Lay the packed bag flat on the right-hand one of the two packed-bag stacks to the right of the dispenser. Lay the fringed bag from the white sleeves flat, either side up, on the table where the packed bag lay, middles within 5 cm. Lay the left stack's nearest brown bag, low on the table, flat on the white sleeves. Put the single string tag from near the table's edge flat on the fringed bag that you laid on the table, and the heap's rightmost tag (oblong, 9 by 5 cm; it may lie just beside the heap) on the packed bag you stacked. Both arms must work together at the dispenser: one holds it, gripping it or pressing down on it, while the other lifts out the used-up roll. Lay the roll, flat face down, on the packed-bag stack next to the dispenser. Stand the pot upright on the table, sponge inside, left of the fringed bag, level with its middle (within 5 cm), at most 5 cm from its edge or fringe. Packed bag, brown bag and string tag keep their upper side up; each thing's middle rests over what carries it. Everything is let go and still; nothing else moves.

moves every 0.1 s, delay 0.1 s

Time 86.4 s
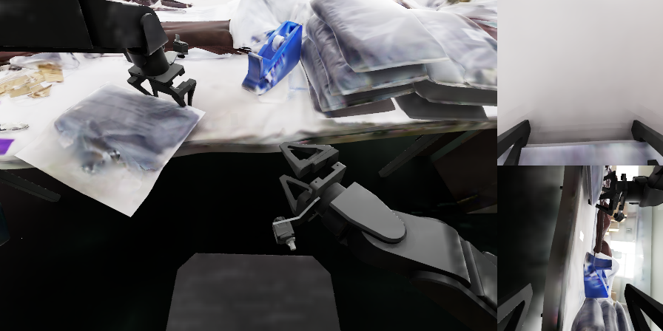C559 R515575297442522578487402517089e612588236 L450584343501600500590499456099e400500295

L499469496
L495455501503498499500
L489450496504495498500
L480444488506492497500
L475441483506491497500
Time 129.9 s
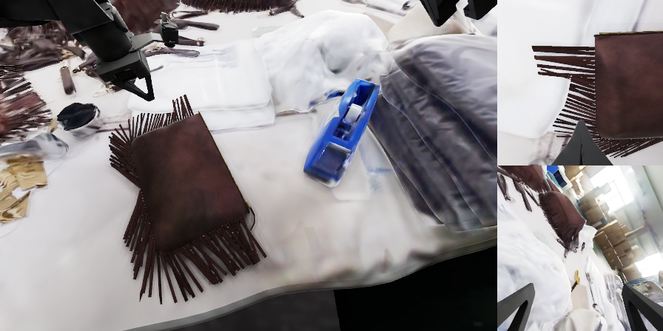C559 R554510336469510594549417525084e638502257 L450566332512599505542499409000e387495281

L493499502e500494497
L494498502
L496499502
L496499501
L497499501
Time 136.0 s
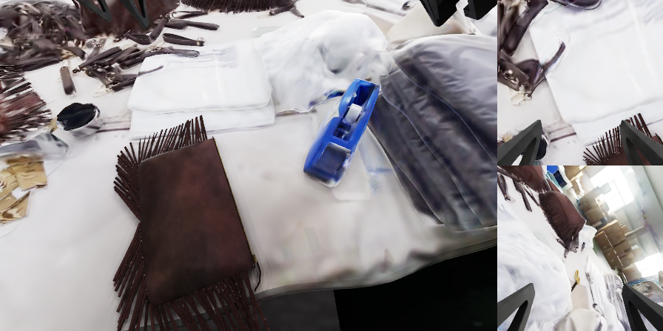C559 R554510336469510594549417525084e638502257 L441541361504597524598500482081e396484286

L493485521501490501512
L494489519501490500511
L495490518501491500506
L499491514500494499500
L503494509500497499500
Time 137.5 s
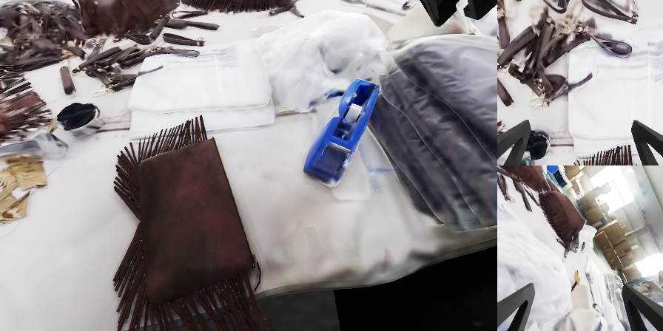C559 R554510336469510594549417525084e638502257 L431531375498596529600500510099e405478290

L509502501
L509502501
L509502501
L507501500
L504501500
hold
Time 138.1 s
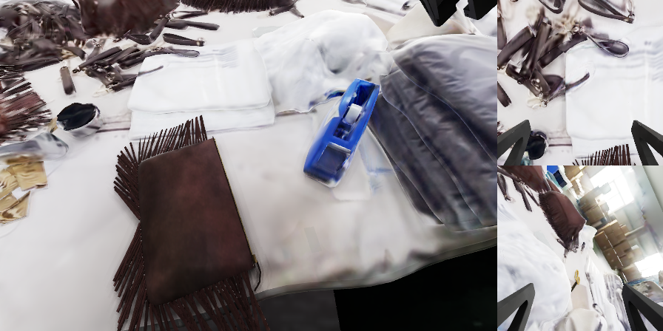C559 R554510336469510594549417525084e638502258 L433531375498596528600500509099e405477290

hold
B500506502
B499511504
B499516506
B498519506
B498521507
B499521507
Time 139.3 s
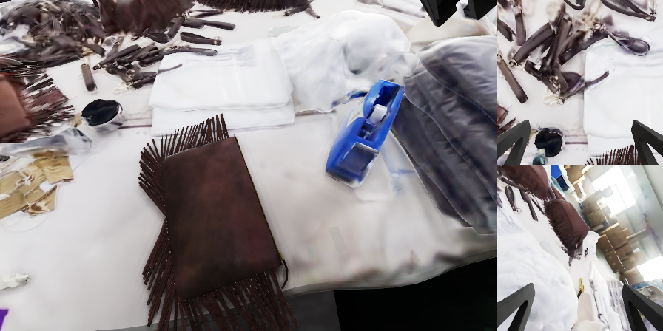C559 R549513332468510594549417525084e634504254 L429534370498596528600500509099e402480285

B499520506
B498520507
B498520507
B498521507
B499521507
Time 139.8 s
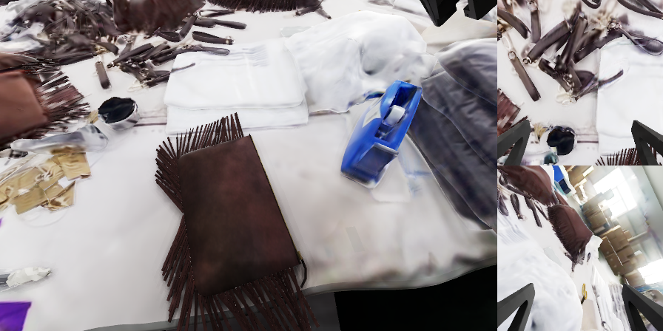C558 R553514332468510594549417525084e638506254 L432535370498596528600500509099e405481285

B499521506
B499520506
B499520507
B499520507
B499520507
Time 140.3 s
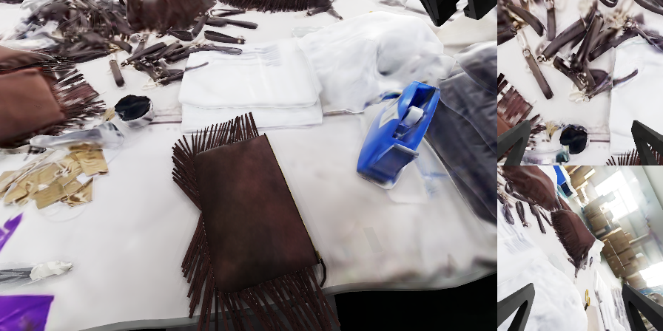C559 R550511334468510594549417525084e635502256 L429532373498596528600500509099e402478288

B499520506
B499520506
B498520507
B498520507
B498520507
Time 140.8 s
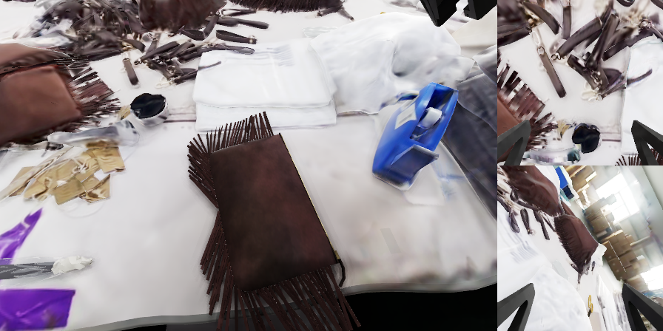C559 R554511337468510594549417525084e640503259 L434532375498596528600500509099e407478290

B499521507
B499521507
B499521507
B499520507
B499520507
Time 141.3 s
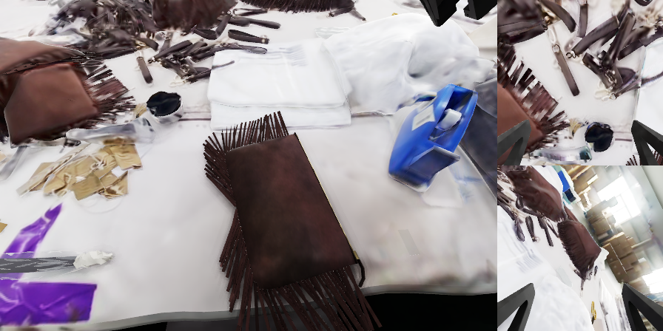C559 R552508336468510594549417525084e638499258 L432529374498596528600500509099e405475289

B499520506
B499520506
B498520506
B498520507
B498520507
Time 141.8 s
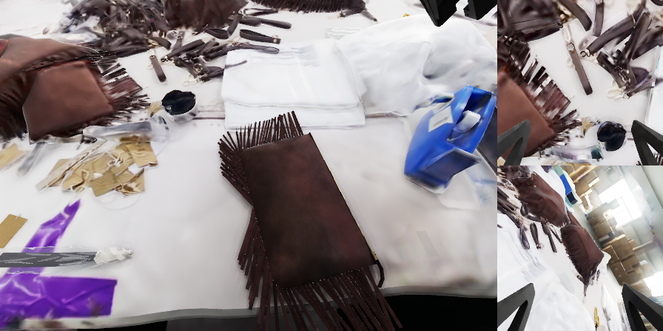C559 R553511336468510594549417525084e638502258 L433532375498596528600500509099e405478290

B498520507
B498520507
B498520506
B498520507
B498520507
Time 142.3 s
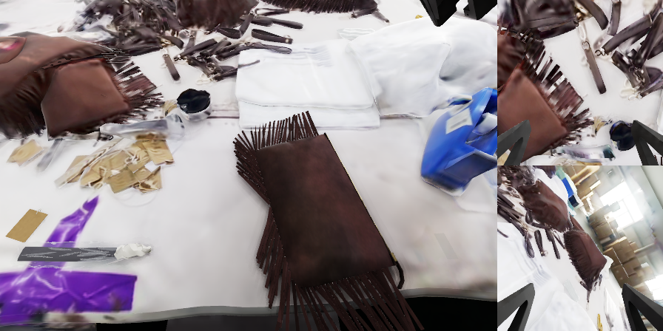C559 R551514336468510594549417525084e636505258 L431535374498596528600500509099e404481289

B498520507
B498520507
B497520506
B497520506
B497520506
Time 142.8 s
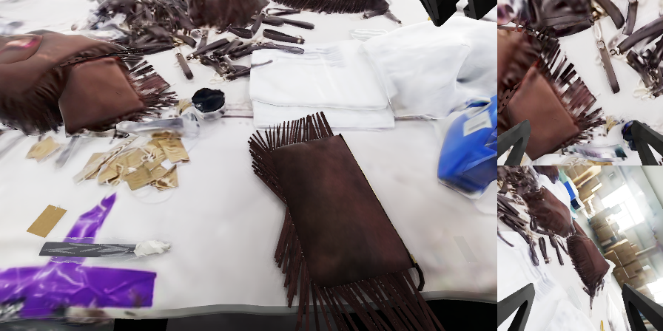C559 R551509338468510594549417525084e636501260 L431530376498596528600500509099e404476291

B497520507
B497520507
B497520507
B497520507
B497520507
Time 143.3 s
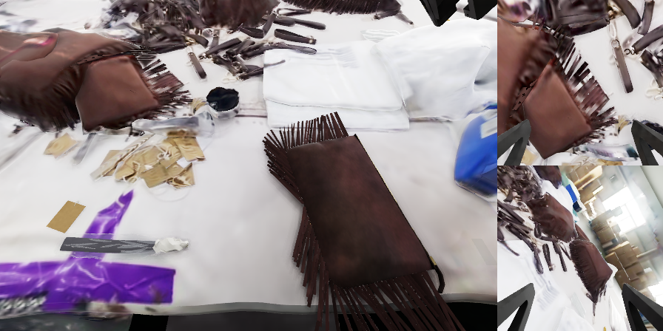C559 R553508334469510594549417525084e638500256 L433530373498596528600500508099e405476289

B497521507
B497521507
B496520507
B496520506
B496520506
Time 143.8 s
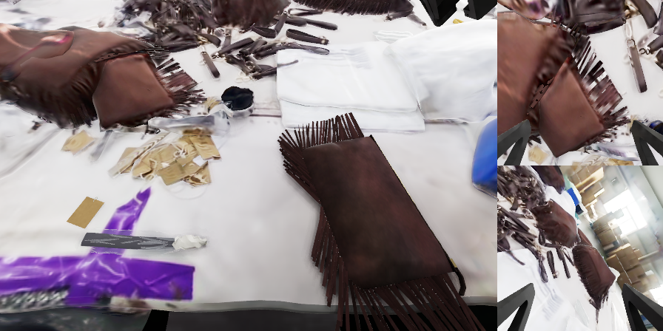C559 R551511335469510594549417525084e636502256 L431532374498596528600500508099e403478289

B497520506
B497520507
B497520507
B497520507
B497515505
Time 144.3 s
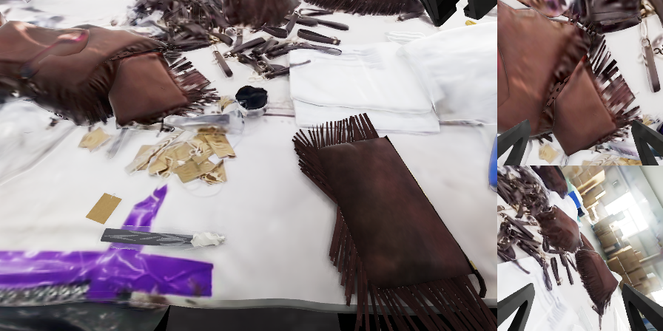C559 R552509335468510594549417525084e638501257 L432530373498596528600500509099e405476289

B498510503
B498506501
hold
hold
hold
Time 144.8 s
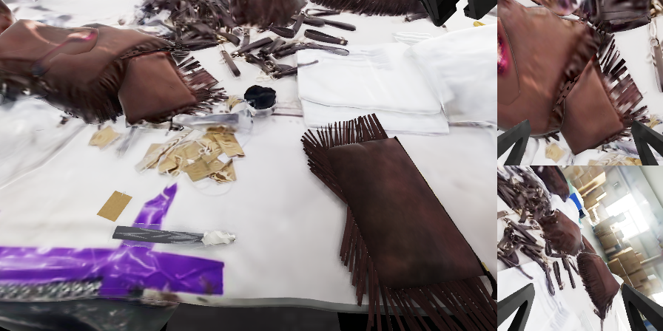C560 R554511334469510594549417525084e638503258 L434532374498596528600500508099e406479290

hold
R486505500 L500514502499499501500
R472510499 L500528504498498502500
R465513496499496499500 L500528503497499502500
R463518494497495499500 L502527504497499502500
R468515497 L501526507498498502500
R459518496498497499500 L502532507497498503500
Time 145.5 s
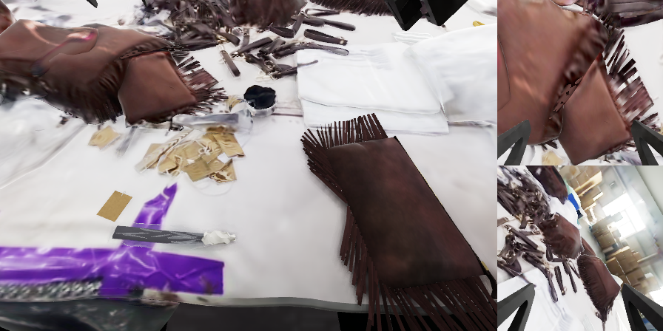C560 R544513335471507595551417522084e631503270 L433544376495597525599502512099e407484293

R467516495498496499500 L503526504497499502500
R470514496499497500500 L502519502
R471515498 L501517503
R457520496498497499500 L501521502499500501500
R469515498498498499500 L502517500
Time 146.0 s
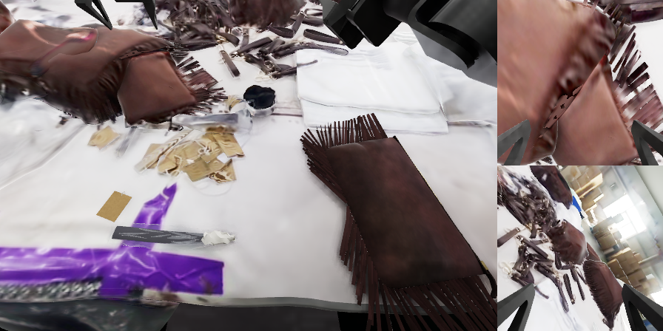C560 R527519333468508595550417523084e618506286 L434557376493597522599504513099e409489297

R474514500 L502514501e499513504
R474514501 L502515502e498515504
R460520498 L503522501
R470516497 L501514500
R475515499498498499500 L501502501
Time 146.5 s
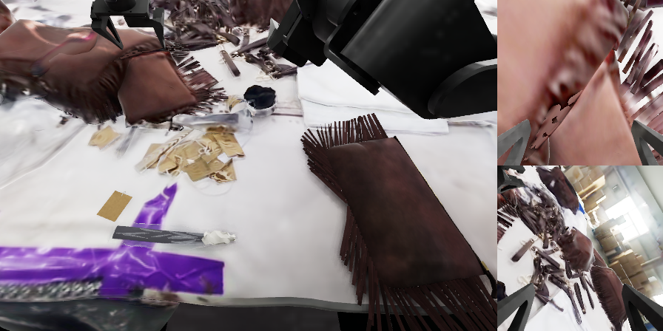C560 R512524332467509594549417525084e602510300 L434566376492598520599505512099e409495299

R474516499 L501496503
R463519496 L501496503
R470517495498497499500 L500496502
R475515496499496499500 L499496502
R475517497498496499500 L500497502
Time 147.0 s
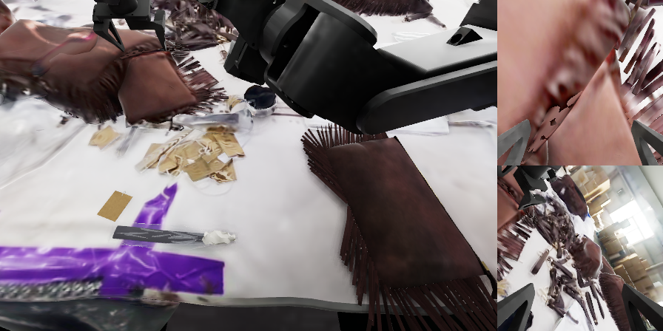C560 R501529331465509593548417526084e588515307 L434566376493598521599505513099e409496299

R465522494497494499500 L500498501
R473517494498495499500
R477516495498496499500
R473518494498495499500
R465523491498493498500
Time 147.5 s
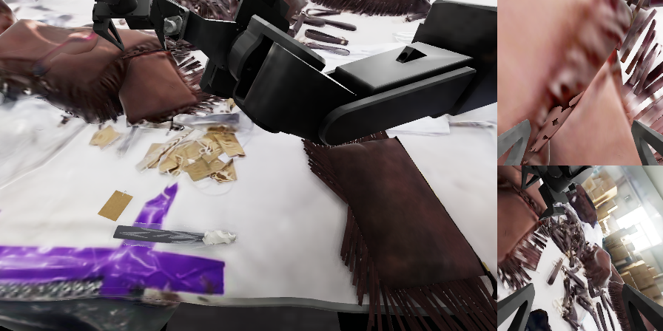C560 R488536329458512590545417532084e579519310 L434565376493598521599505512099e409496299

R474518492498495498500
R477517494498497499500
R474517494498496499500
R469520490498494498500
R475517492498495499500
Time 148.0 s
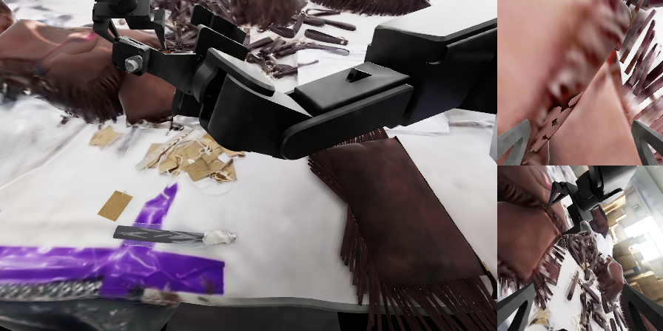C560 R474543325449514585540417538084e569524312 L434565376493598521599505512099e409496299

R488512497
R490512498498499499500
R488511496499498499500
R486511495498498499500
R488511495498498499500
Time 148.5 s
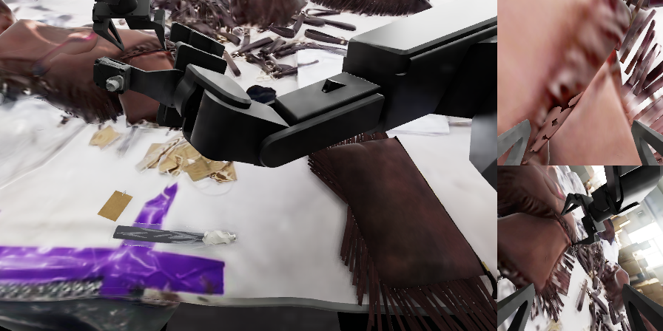C560 R468547324447515583539417540084e563527313 L434565376493598521599505512099e409496299

R490509497
R491509497499499499500e491501500
R490509496499498499500e491501500
R491508496499498498500
R493506498
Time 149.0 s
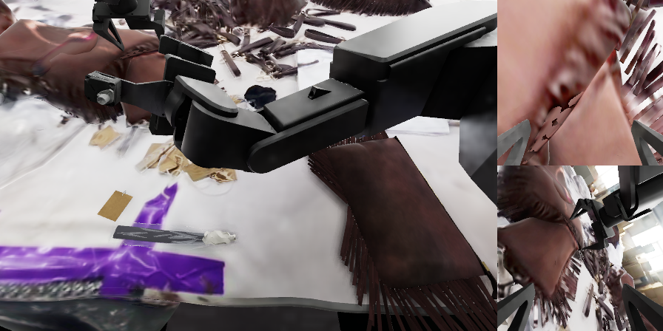C560 R465549323445516582537417542084e560528313 L434565376493598521599505512099e409496299

R495504499
R496504499
R497504499
R497504499
R497503498
R497503498
R498503498
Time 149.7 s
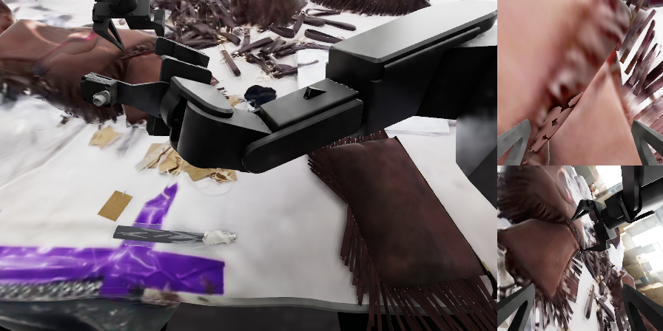C560 R463550323445517582536417542084e559528313 L434565376492598521599505512099e409496299

R500503500
R500502500
hold
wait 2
L500503500
L500506500
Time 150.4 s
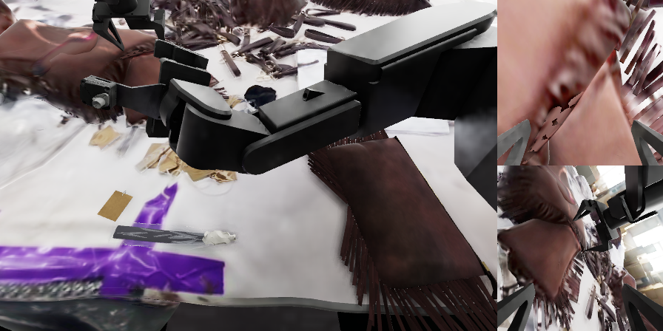C560 R463550322445517581536417542084e558528313 L434565377492597521599505512099e409496299

L500507499
L500509499
L501512498
L501514498
L501514497
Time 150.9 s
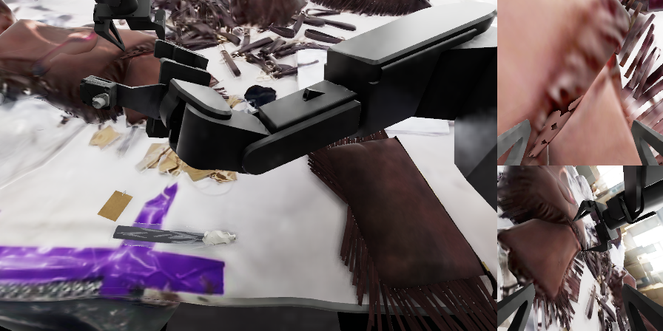C560 R463550322445517581536417542084e558528313 L434567377492597522599505512099e409496299

L500514498
L500513497
L500514497
L501513497
L501513497
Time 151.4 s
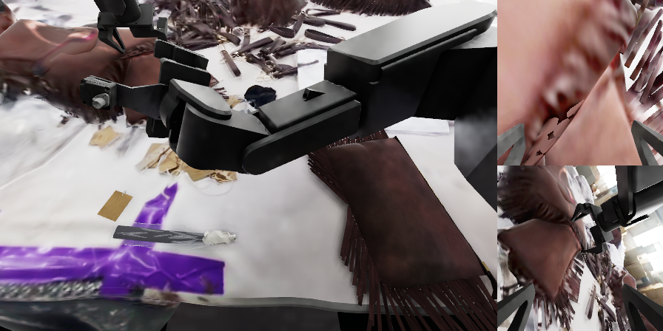C560 R463550322445517581536417542084e558528313 L434570377492597523599505513099e409498300

L501513497
L501514497
L500513497
L500513497
L500513498
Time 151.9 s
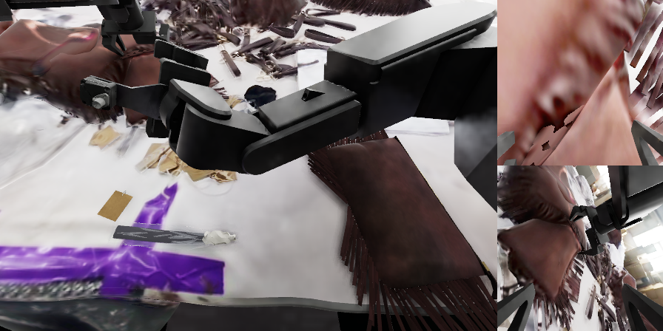C560 R463550322445517581536417542084e558528313 L434573377492597523599505513099e409500300

L501513497
L501514497
L502514497
L502513497
L503513497
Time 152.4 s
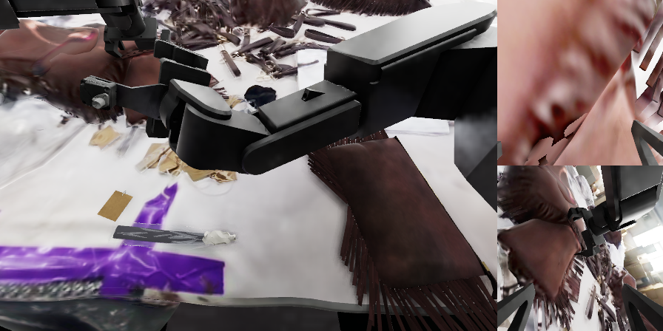C560 R463550322445517581536417542084e558528313 L433576377492597522599505513099e409502301

L503513498
L503513497
L503514497e499511502
L504515497e500512502
L503516496
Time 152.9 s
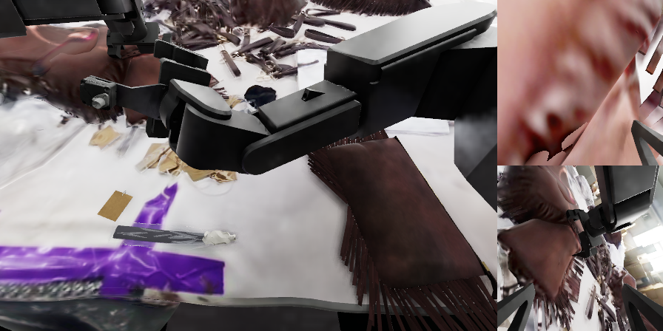C560 R463550322445517581536417542084e558528313 L434579378492597524599505513099e409504301

L501517495
L501519494
L501520494
L501521494497500500500
L501523493497500500500
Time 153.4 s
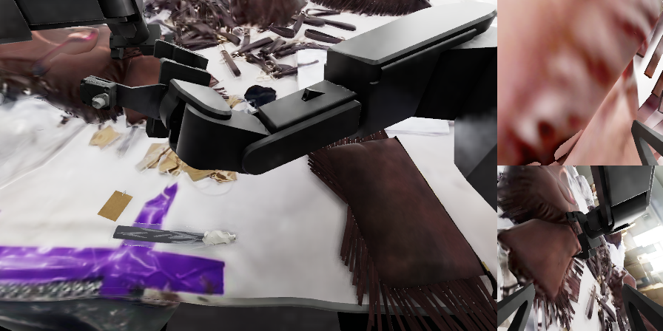C560 R463550322445517581536417542084e558528313 L434580379493597525599503513099e409506301

L500500500500500500500
L500500500
hold
L500503499
L500503499
L500506499498500501500
L500509499496500501500
L500512499495500501500
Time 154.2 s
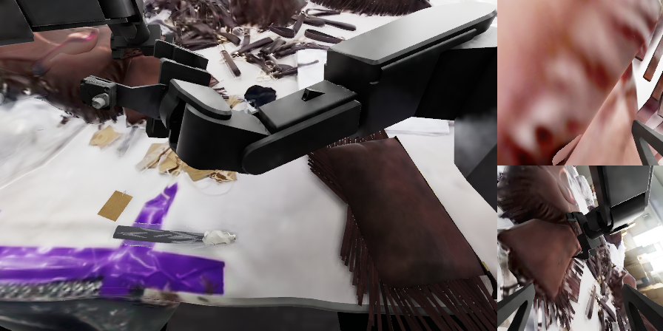C560 R463550322445517581536417542084e558528313 L434580379494597524599503513099e409506302

L500514498497500502500
L500517496
L501517495497501501500
L502517494497501501494
L501517494497500501494
